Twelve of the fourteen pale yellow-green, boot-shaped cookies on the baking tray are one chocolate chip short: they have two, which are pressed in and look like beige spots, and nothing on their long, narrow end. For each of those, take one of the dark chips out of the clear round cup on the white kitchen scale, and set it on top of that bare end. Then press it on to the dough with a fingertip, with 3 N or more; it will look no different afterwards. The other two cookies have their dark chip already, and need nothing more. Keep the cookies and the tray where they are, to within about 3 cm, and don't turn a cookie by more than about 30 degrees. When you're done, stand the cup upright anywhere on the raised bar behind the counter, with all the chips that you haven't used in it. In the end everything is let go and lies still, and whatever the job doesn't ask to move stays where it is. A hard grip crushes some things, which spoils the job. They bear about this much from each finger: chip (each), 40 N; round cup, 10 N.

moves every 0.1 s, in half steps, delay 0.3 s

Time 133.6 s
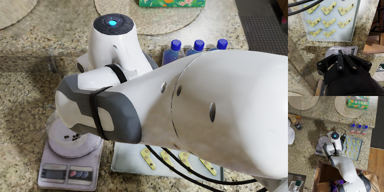C553 R473678358488599503500503400000e537559267

R414496511491466506500
R447494508493478507500
R469492504493486505500
R482490498493490505500
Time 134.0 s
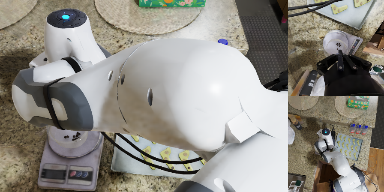C553 R453679360486599499525502403000e529564275

R487488495493494505500
R489488494493494505500
R489488494493494505500
R491490496495496503500
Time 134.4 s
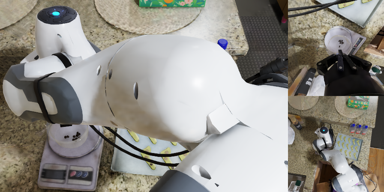C553 R451680361486599498528502404000e527565277

R494494499
hold
hold
R504502503
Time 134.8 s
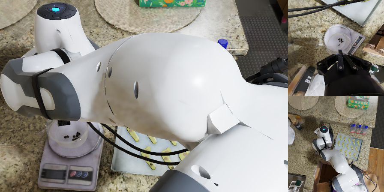C553 R450678360484599496530500404000e527565277

R504502503
hold
hold
hold
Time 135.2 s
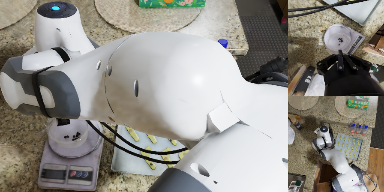C553 R450678361484599495530500404000e527565278

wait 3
R498506498497510504514
R496512497493518505512
R495532495490532510510
R495550495487544512500
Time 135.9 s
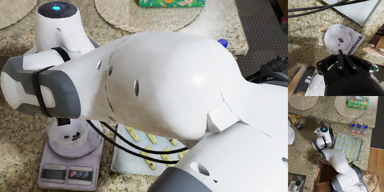C553 R450678360484599495529500404002e527565278

R497566495492540511500
R499576494495532507500
R501566494499522504500
R501554494500514500500
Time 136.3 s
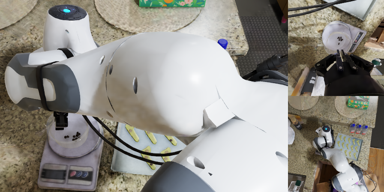C553 R448683360477597491515495401013e526566280

R503532496502510500500
R502514498502508500500
R504506499504508501500
R504502499504508499500
